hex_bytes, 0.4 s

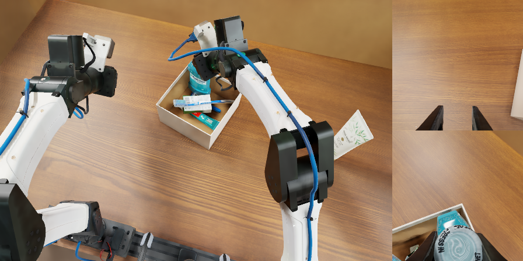R 16 659 528, -41 70 59, 82 -1 58, 32. L -219 624 452, 16 71 68, 97 0 -24, 26. Camera 823, 0 90 43, 100 -1 0

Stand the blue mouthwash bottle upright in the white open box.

8027FD7FC800800800D48800800800800800800BC4
